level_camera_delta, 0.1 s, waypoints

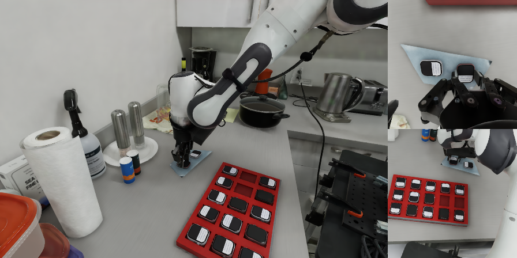R -33 464 584, -1 100 1, -45 0 -89, 41. Camera 483, 1 48 88, 100 -2 0

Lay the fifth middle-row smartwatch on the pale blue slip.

R499499497499500499460
